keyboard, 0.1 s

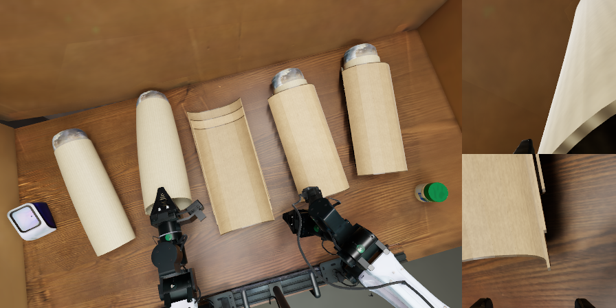R 180 885 -48, -50 85 16, 87 50 4, 38. L -187 785 20, -27 22 94, 6 98 -21, 8. Camera 1034, 0 99 16, 100 0 0

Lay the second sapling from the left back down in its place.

R> a2 f8 s3 q2 x1 L> d1 f10 s4 i2 x8
